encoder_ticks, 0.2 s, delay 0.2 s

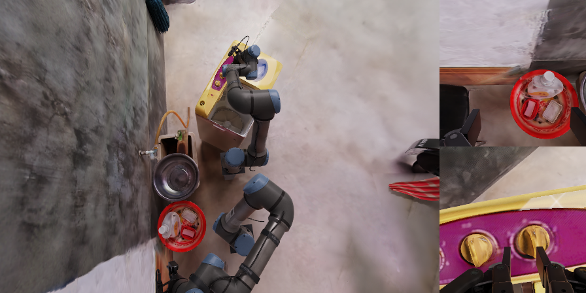R joints -183 -117 -96 -39 118 -47, -45 -934 919, 45 -28 -85, -65 -75 -9, 28. L joints -45 -53 -111 -84 70 41, 375 308 1202, 48 -1 -88, 0 -100 1, 88. Camera 116 -1 2259, -2 -25 -97, -100 10 0
-34,712,950,1603,3386,1512,28,1534,1441,779,1090,2840,2509,88

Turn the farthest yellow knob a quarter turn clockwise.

-38,693,970,1600,3387,1425,28,1534,1441,779,1090,2840,2509,88
